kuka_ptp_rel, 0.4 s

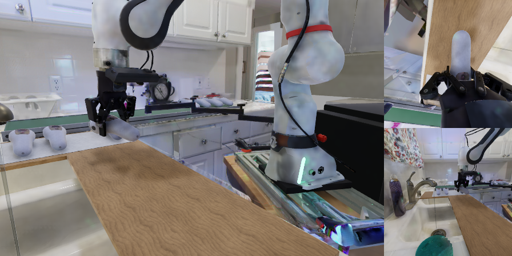R joints -5 2 -1 -136 -5 142 45, 516 -57 86, 6 -6 -100, 73 68 1, 61. Camera 400 591 237, -16 -96 -22, -99 17 0

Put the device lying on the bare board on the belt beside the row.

PTP_REL {A1 -0.07, A2 -3.90, A3 0.35, A4 2.25, A5 0.39, A6 -6.08, A7 -0.32}
GRIP(20.6)
